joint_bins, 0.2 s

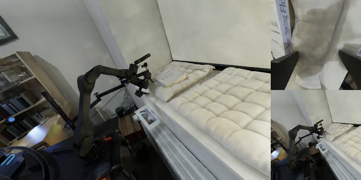R joints 45 129 94 -21 18 114, 427 352 40, 59 15 -79, -76 -22 -61, 86. Camera 322 -384 411, -1 91 -42, 91 -17 -38

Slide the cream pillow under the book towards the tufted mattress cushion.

127 130 132 126 128 127 255
